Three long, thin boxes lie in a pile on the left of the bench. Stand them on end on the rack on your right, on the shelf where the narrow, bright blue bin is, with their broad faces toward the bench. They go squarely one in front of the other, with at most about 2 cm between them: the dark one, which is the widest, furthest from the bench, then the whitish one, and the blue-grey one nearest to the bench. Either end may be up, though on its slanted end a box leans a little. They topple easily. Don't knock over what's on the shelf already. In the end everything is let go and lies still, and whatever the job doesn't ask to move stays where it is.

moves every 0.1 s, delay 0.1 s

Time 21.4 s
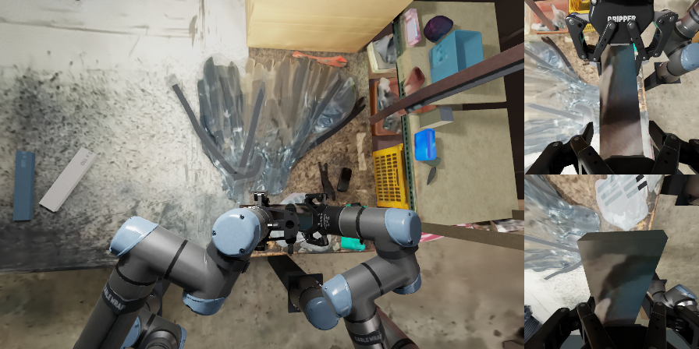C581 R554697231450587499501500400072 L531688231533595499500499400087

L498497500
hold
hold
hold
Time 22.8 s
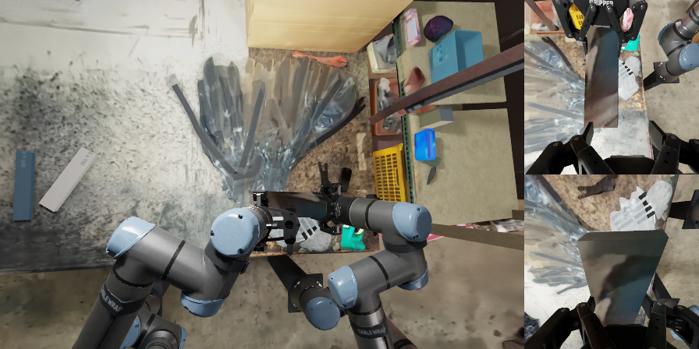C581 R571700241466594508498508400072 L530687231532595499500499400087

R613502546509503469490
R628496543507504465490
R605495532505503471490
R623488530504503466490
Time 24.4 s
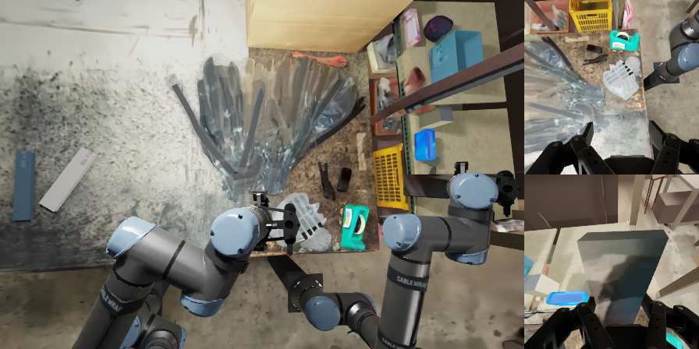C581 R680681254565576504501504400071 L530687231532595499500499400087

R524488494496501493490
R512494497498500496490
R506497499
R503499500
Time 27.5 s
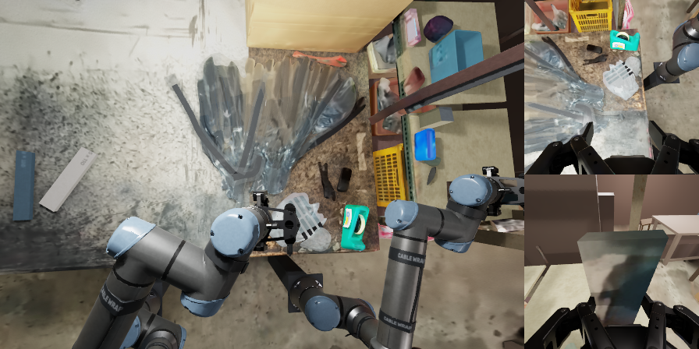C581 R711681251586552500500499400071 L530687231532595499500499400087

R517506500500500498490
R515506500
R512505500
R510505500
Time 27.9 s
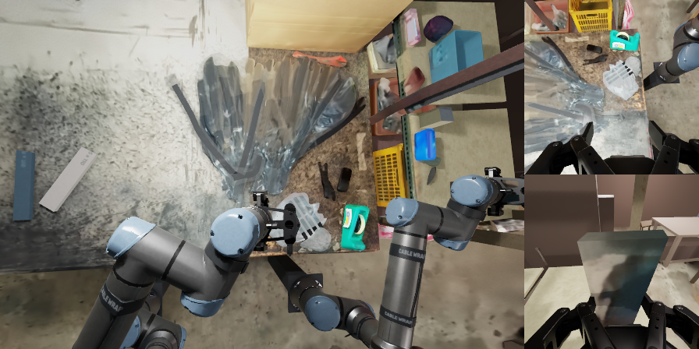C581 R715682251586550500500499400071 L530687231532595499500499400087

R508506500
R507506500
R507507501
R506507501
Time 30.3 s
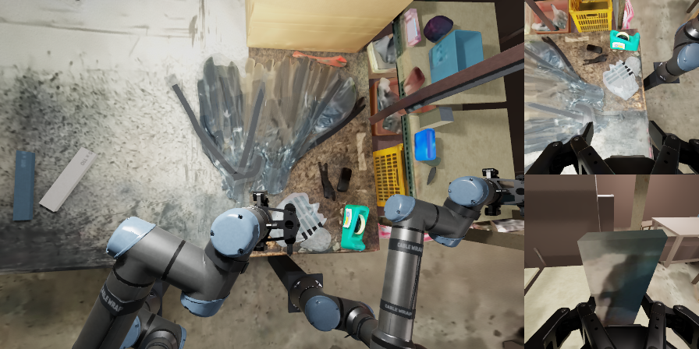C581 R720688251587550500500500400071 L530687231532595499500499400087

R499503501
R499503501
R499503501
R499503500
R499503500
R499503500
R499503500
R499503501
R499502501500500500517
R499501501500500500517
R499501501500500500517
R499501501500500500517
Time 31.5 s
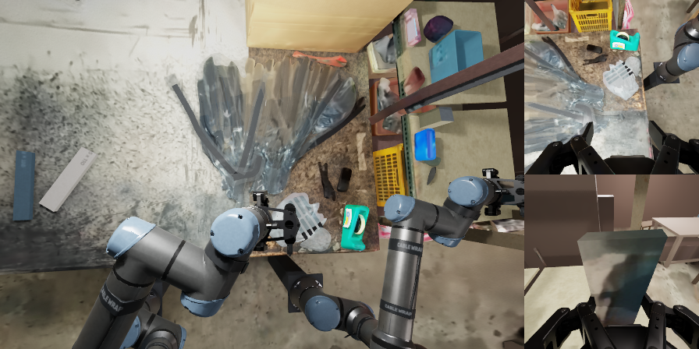C581 R720688251587549500500500400071 L530687231532595499500499400087

R499501501500500500516
hold
R495497500
R490494500
R486490500
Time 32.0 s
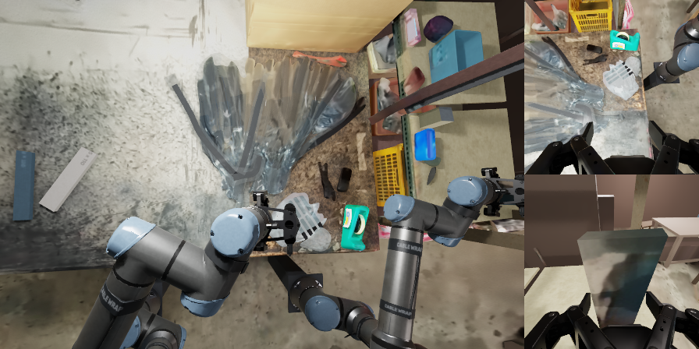C581 R719688251587549500500500400088 L530687231532595499500499400087

R483486499
R481484499
R480483499
R480483498
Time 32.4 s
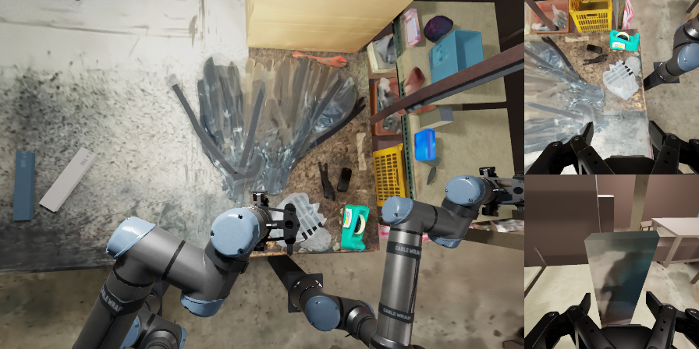C581 R716686251587550499500499400088 L530687231532595499500499400087

R482484498
R486487499
R491491499
R495494499
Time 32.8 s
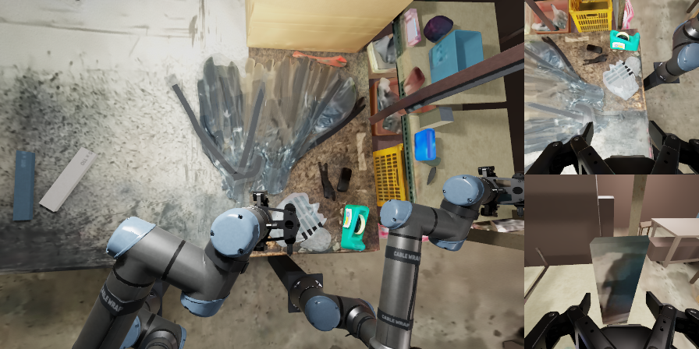C581 R711683251587550499500499400088 L530687231532595499500499400087

R498496499
R499496499
R500497499
R500497499
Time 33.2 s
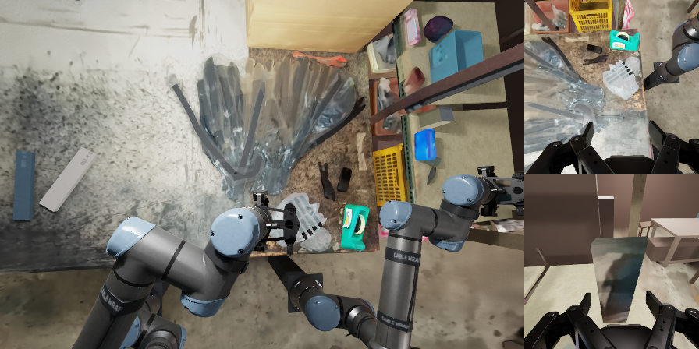C581 R710682251587549500500499400088 L530687231532595499500499400087

R500498500
hold
hold
hold
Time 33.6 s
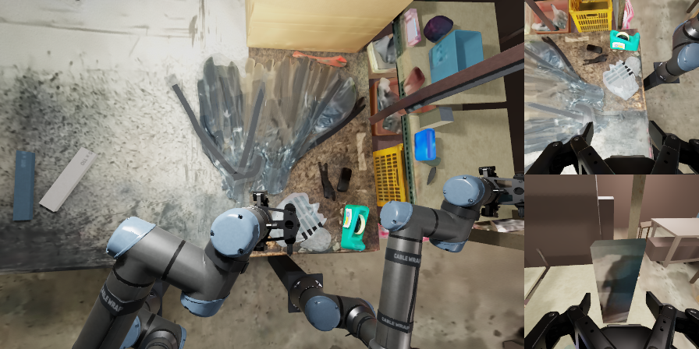C581 R710681251587549500500500400088 L530687231532595499500499400087

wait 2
R498502501500500501500
R490506505502499503500
R478513511504497507500
R462520518506495512500
R444528523508493518500
R426535527510492523500
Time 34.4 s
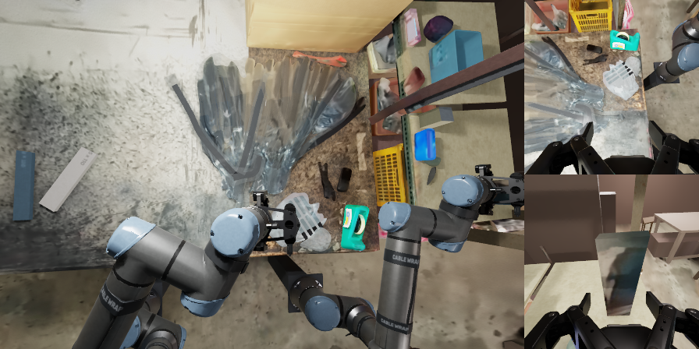C581 R706684253584554503502503400088 L530687231532595499500499400087

R407540529511491529500
R389543529511490533500
R372545525511490538500
R397534517508492530500
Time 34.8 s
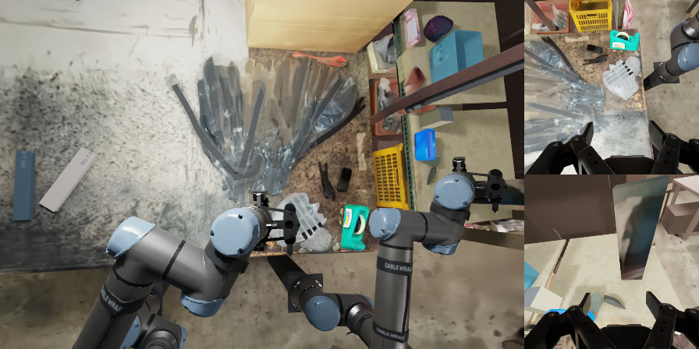C581 R685693261570570515507514401088 L530687231532595499500499400087

R386533511506493533500
R374530504504493535500
R398523501503495528500
R382522493501495533500
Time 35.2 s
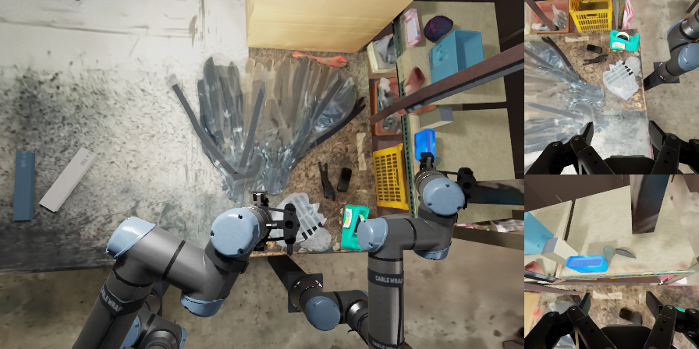C581 R658701266547585525509524403088 L530687231532595499500499400087

R370518484499495536500
R395514485498496529500
R381510475496495533500
R373506465493495535500
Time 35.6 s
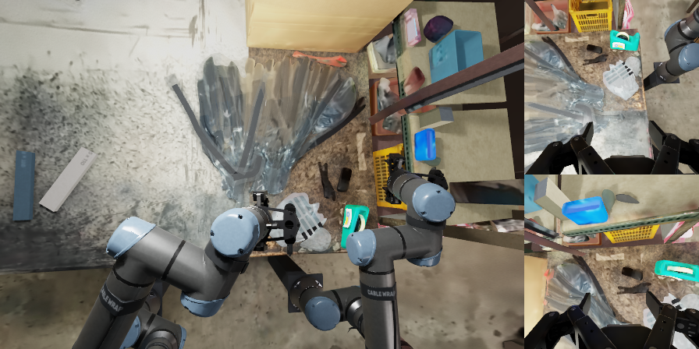C581 R629705265522594528506527404088 L530687231532595499500499400087

R399503469494496528500
R390499460491496530500
R388494451489497531500
R382489442486496533500
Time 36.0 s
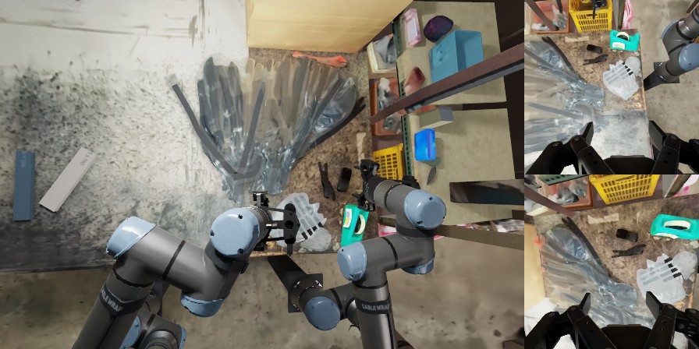C581 R602706259495597524502524403088 L530687231532595499500499400087

R408489452488497526500
R412486448486497525500
R419483446486497523500
R423481444485497522500
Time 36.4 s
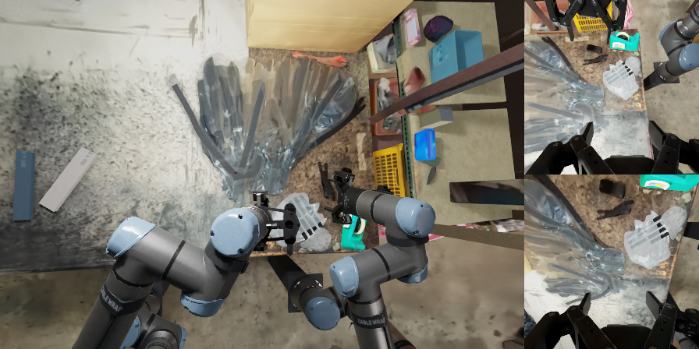C581 R577703247471595515500515401088 L530687231532595499500499400087

R430480446485497520500
R443482453487497517500
R458486464490498512500
R474491476493499508500
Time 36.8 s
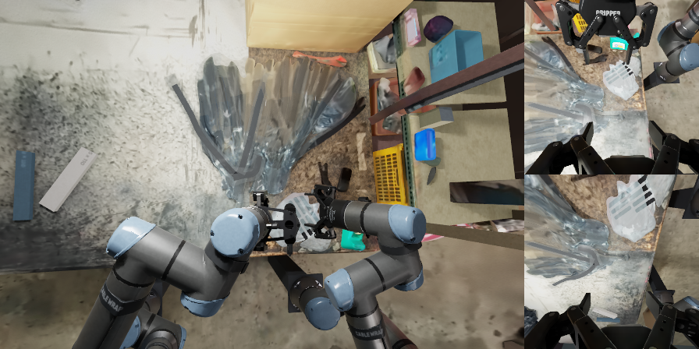C581 R559699236455589504501504400088 L530687231532595499500499400087

R485495486496499505500
R493498492498500502500
R496500496
R498501498
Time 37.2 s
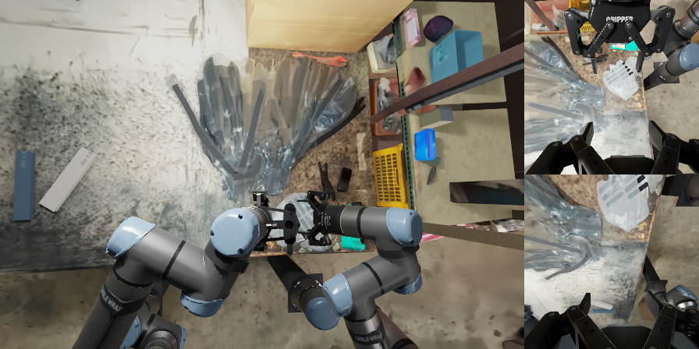C581 R554697231450587500501501400088 L530687231532595499500499400087

hold
hold
hold
hold
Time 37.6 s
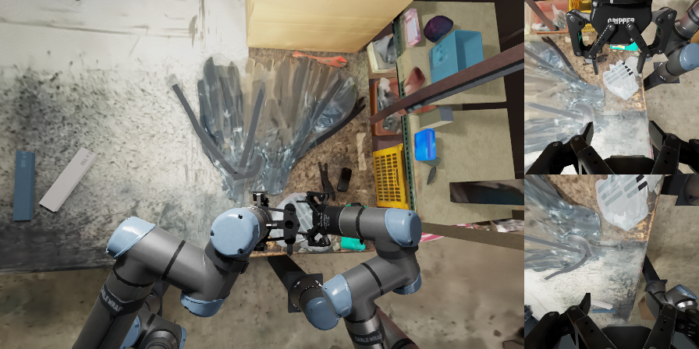C581 R554697231450587500501500400088 L530687231532595499500499400087

hold
L497503505500499500500
L487511519500497500500
L471523541500493501500
L449538566500489501500
L423555590500485501500
L432547576501487501500
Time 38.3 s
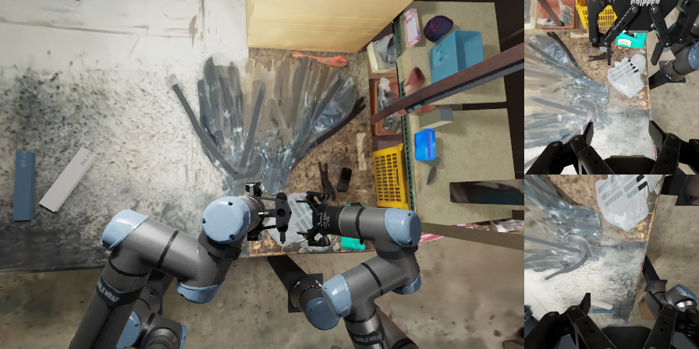C581 R554697231450587500501500400088 L525692239532595501505499400087

L409559587501484502500
L429545563500488501500
L400559575500484502500
L421546556500488501500
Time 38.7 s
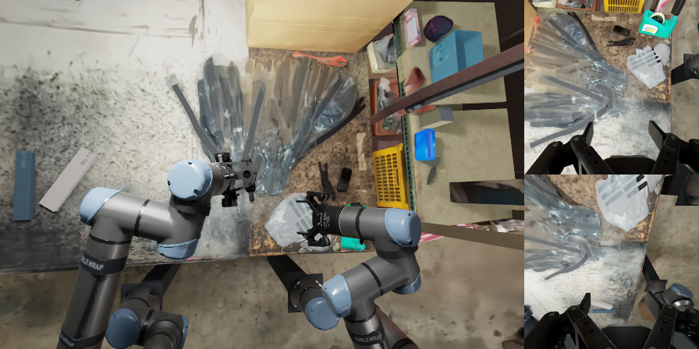C581 R554697231450587500501500400088 L507704260531595505517500401087

L386563567500483502500
L410549550500487501500
L373567556500482502500
L399553541500486501500
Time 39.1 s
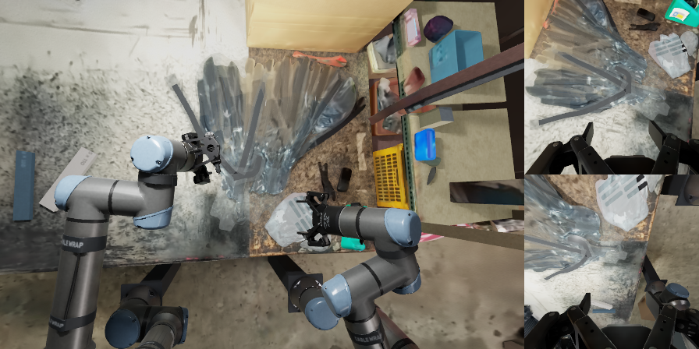C581 R554697231450587500501500400088 L484717275529595509529500404087

L362570541499481501500
L391555529499485501500
L355571524499481501500
L387555514499485501500
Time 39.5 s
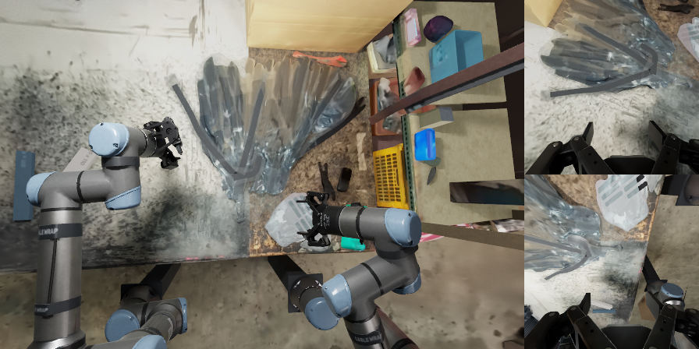C581 R554697231450587500501500400088 L456731287527596513542501409087

L354571505499481502500
L388555500500485501500
L359569487499481502500
L392553486500485501500
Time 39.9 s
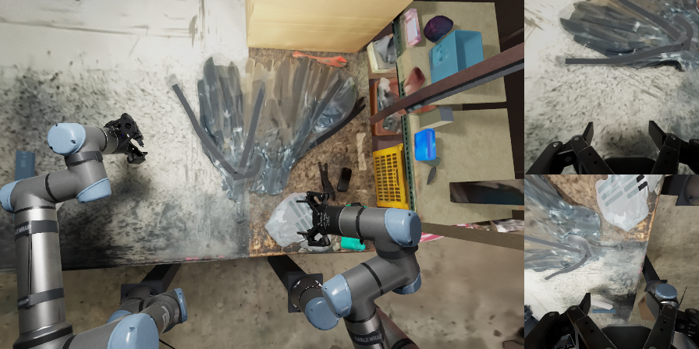C581 R554697231450587500501500400088 L425746291523596516554501416087

L368566471499482501500
L400551474499486501500
L381561459499483501500
L410547465499487501500
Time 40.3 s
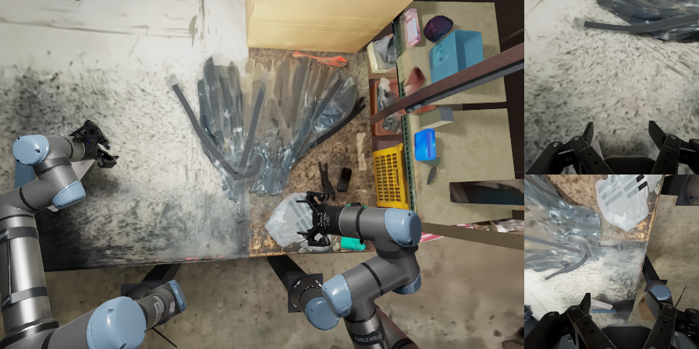C581 R554697231450587500501500400088 L396760287520596519565501424087

L396555451499484501500
L391560438499482500500
L413549447499485500500
L414550440499485500500
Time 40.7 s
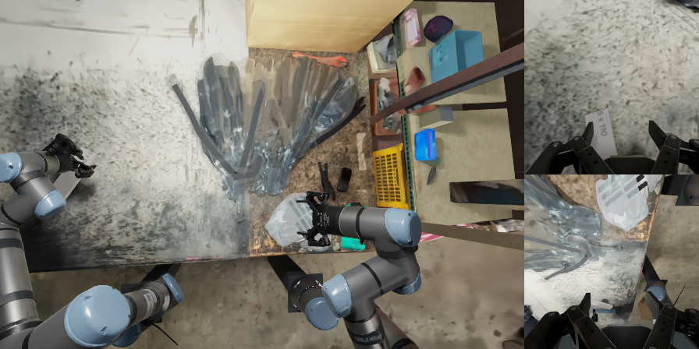C581 R554697231450587500501500400088 L371773277517596520575501433087

L423546440499486500500
L432542442499487500500
L448533452499490500500
L466523467500493500500
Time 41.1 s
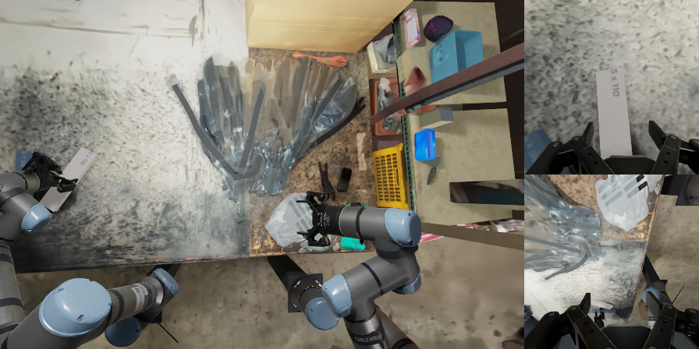C581 R554697231450587500501500400088 L351784264514597522582501443087

L480514480500496500500
L490508489
L495504494
L498502497
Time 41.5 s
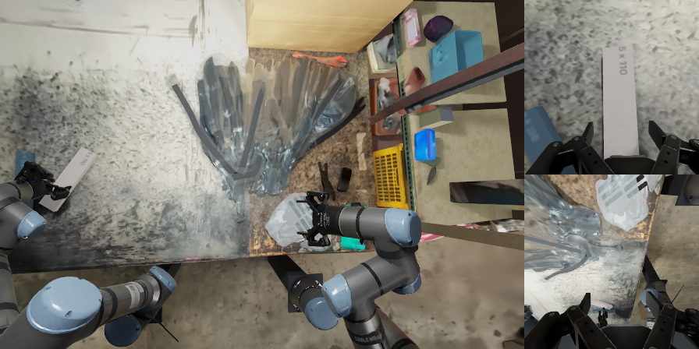C581 R554697231450587500501500400088 L345788258513597522584501446087

L499502498
hold
hold
hold
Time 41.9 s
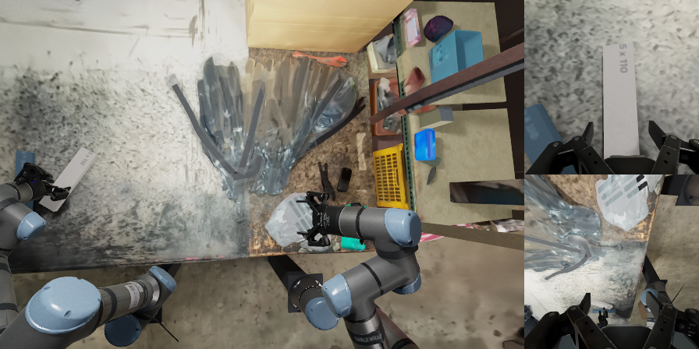C581 R554697231450587500501500400088 L344789258513597522585501447087

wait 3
L501503502
L502507503
L502511503
L503513504
L503513503499499500500
